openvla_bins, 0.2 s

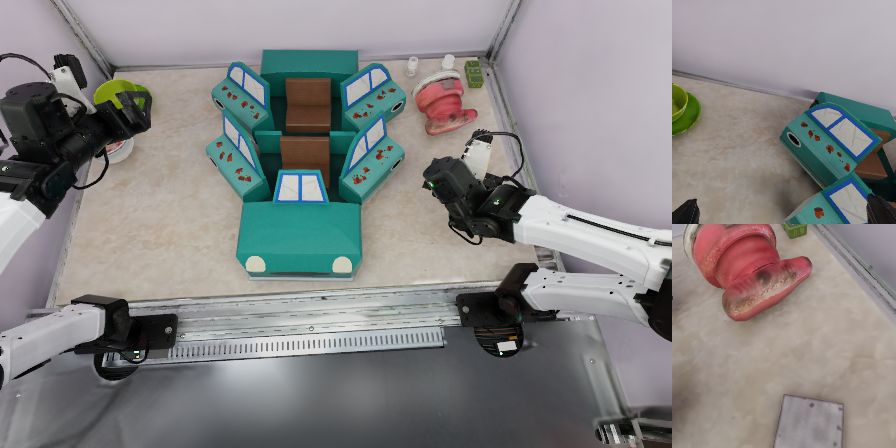R 264 -113 796, 22 -53 82, 95 29 -6, 95. L -386 -218 685, 13 -67 73, 94 -15 -30, 95. Camera 829, 0 -42 -91

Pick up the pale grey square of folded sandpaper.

114 143 150 122 134 137 255 128 128 128 128 128 128 255
